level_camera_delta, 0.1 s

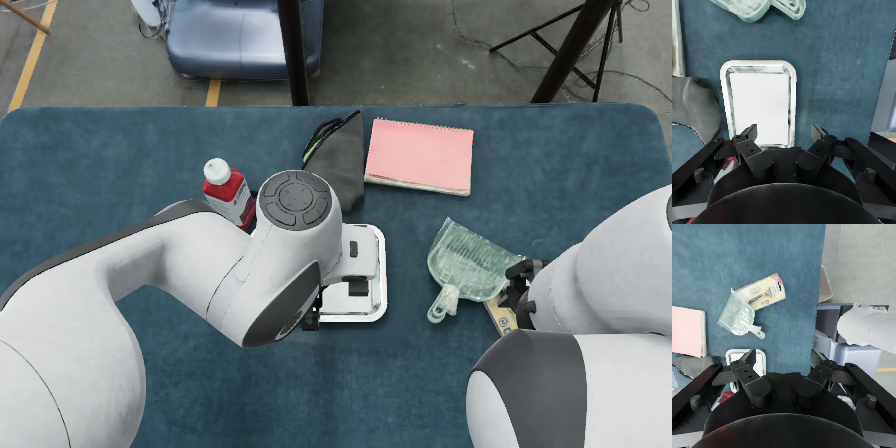R 201 559 80, -2 100 -3, 1 -3 -100, 85. L -41 732 189, 0 100 -1, 0 -1 -100, 85. Camera 864, -1 93 38, 100 1 0

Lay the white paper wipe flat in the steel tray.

L501500501500500500499
